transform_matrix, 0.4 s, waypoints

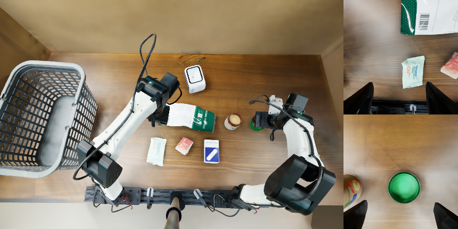R 333 -392 96, 33 -2 -94, -6 -100 0, 89. L 299 99 187, 2 14 -99, -18 -97 -15, 64. Camera 55 7 898, 35 2 -94, 3 -100 -1
right matrix: 0.941 -0.058 0.333 0.333 -0.055 -0.998 -0.018 -0.392 0.334 -0.002 -0.943 0.096; gripper: 0.089
left matrix: 0.983 -0.184 0.023 0.299 -0.185 -0.972 0.144 0.099 -0.005 -0.146 -0.989 0.187; gripper: 0.064

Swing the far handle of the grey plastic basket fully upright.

right matrix: 0.941 -0.058 0.334 0.333 -0.055 -0.998 -0.019 -0.392 0.335 -0.001 -0.942 0.095; gripper: 0.090
left matrix: 0.983 -0.090 0.159 0.328 -0.117 -0.978 0.174 0.155 0.140 -0.190 -0.972 0.236; gripper: 0.059
